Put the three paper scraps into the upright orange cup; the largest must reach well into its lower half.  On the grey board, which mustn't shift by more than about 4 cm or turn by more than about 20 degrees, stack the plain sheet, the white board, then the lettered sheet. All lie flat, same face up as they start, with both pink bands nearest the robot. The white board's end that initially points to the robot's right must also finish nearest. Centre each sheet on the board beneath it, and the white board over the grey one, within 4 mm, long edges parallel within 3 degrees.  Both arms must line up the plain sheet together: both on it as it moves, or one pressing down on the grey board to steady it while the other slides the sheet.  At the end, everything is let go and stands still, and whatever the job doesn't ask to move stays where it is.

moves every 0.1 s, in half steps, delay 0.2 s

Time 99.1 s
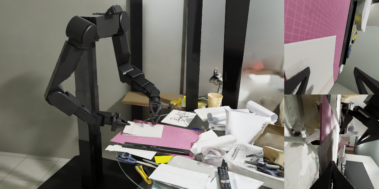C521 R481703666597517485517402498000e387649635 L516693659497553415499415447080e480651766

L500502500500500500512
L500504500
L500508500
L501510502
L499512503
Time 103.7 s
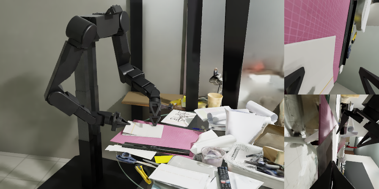C521 R481703666598517486517401498000e387649635 L516693658497553415498415447099e480651765

hold
hold
hold
hold
R499502498
R498500496
R498500496
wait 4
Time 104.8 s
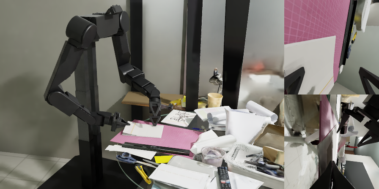C521 R481703665597517486517401498000e387648635 L516693658497552415498415448099e480651765

L500502500
L500504500
L499508503
L499510503
L501508502
L501508502
L501508502
L499508503
L499508503
L501506502
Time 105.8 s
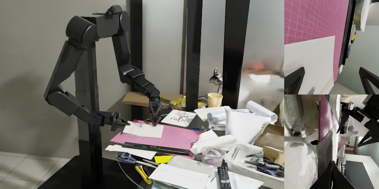C521 R481703665597517486517401498000e387648635 L516693658497552415498415448099e480651765

hold
hold
hold
L498502501
L500504500
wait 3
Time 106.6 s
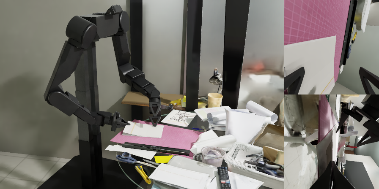C521 R481703665597517485517401498000e387648635 L516694658497552415498415448099e480651765

hold
R500500500500500500509
R499498498500500500509
R500496500500500500508
R502494499
R492496501
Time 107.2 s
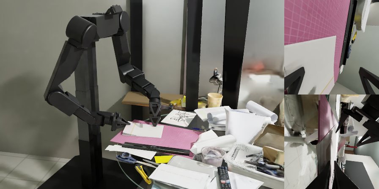C521 R481702665598517485517401498008e386648635 L516694658497552415498415448099e480651765

R482498503
R470502506
R464502508
R464502508
R464502508
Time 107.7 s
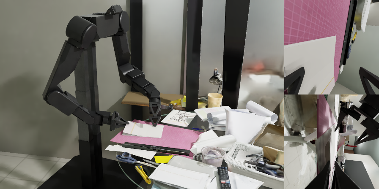C521 R478702665597517485516401497008e384647634 L516694658497552415498415448099e480651765

R468490511
R471480509
R482464509
R494460507
R500458506
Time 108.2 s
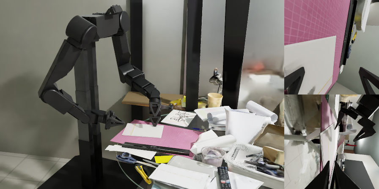C521 R471699666597518485518402498008e379645634 L516694658497552415498415448099e480651765

R500466504
R497474503
R497480503
R497480503
R496482502
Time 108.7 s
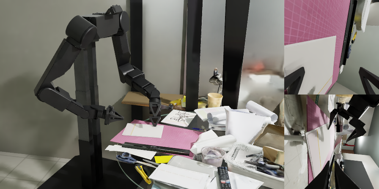C521 R472692666597517485517401497008e375642632 L516694658497552415498415448099e480651765

R496482502
R498486501
R498492501
R496496502
R496500502
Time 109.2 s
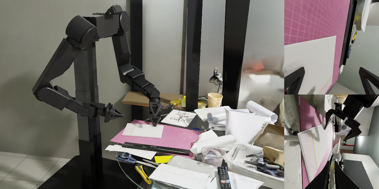C521 R472689666597517485516401497008e374641632 L516694658497552415498415448099e480651765

R496500502
R496500502
R496500502
hold
hold
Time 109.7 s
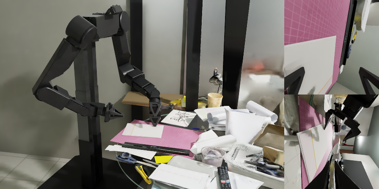C521 R471689666597517485517401497008e374641632 L516694658497552415498415448099e480651765

hold
hold
R500500500500500500540 L498502501500500500460
R500500500500500500540 L498502501500500500460
R500500500500500500540 L499494498500500500460
R500500500500500500540 L500488496497502499460
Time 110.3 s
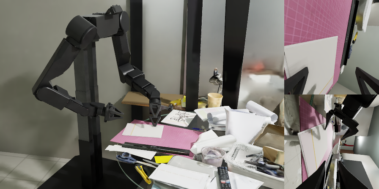C521 R471689666597517485517401497032e374641632 L516695659497553415499415447076e480651765

R500500500500500500540 L500488494497502497460
R500500500500500500531 L500492496499500498467
R500500500500500500515 L499492498500500500487
R500500500500500500505 L498492496
L499496498
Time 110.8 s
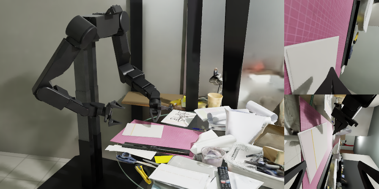C521 R471689666597517485517401497099e374641632 L516695659497553415499415447000e480651765

hold
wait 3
R521488489500486504500 L499492498
R545474477497472508500 L499486498
R562450462494466502500 L501468497
R576440463496466500500 L502456499
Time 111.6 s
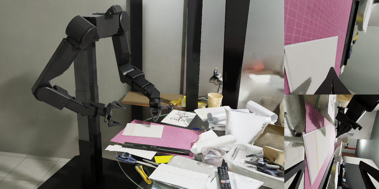C521 R473690666597524495524403500099e375640627 L516694659497553415499415447000e480651765

R572444471498468501500 L512448523508504493500
R566448475498470501500 L520450550520508485500
R551460482497478499500 L529460555518508482500
R551464488497480499500 L535460555517508482500
R553476498499478503500 L532462556519510484500
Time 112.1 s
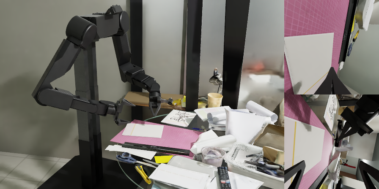C521 R488680657594528519526404511099e384637608 L517685664497561421494421439000e483649769

R561470495498478501500 L534460562519510484500
R560476504497474503500 L543470569523508482500
R556484516497468503500 L542482571527510481500e543464541
R544488512498478501500 L532490552519508484500e529472529
R551496514497480503500 L532498552518506486500
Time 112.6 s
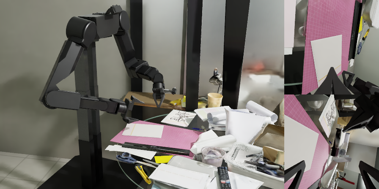C521 R500677658586533539528406519099e396638600 L523679678499575434480435426000e492642778

R555510525497474510500 L533508560524508486500
R563504522498478505500 L539506564524506486500
R570496523499482503500 L542508567522506485500
R559506534499478507500 L539510568522508485500
R561508533499476507500 L542512576524508486500
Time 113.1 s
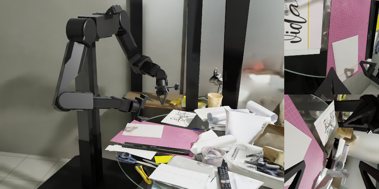C521 R511676660577538552527408527099e411638596 L529680689503584446471449419000e498636784

R570500530500476504500 L548512580524506486500
R570504528498476505500 L549514577526506485500
R566508529499478507500 L546518581527504487500
R566508529497474508500 L546518581530506483500e515466526
R566508529496468510500 L549518584534508482500e516466524
